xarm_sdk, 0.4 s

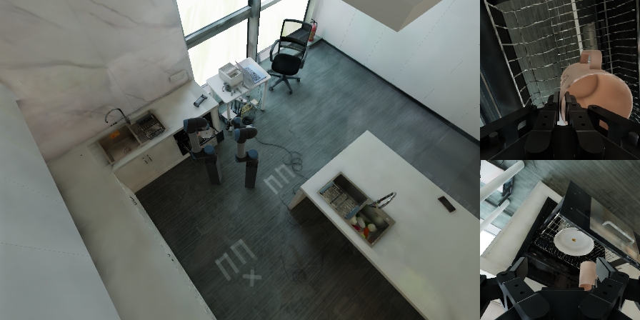R 404 107 455, 28 52 -81, -96 19 -21, 85. L 359 502 297, 7 -2 -100, 84 55 5, 6. Camera -1284 -242 2874, 45 5 -89, 11 -99 0
right.set_servo_cartesian([404.2, 107.3, 454.8, -165.1, 33.4, -92.9])
right.set_gripper_position(848)
left.set_servo_cartesian([358.6, 502.1, 297.3, 177.1, 3.5, 122.9])
left.set_gripper_position(62)

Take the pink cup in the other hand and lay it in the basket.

right.set_servo_cartesian([404.4, 107.3, 454.8, -165.1, 33.4, -93.0])
right.set_gripper_position(850)
left.set_servo_cartesian([298.6, 571.4, 249.2, 179.6, 0.2, 146.0])
left.set_gripper_position(0)
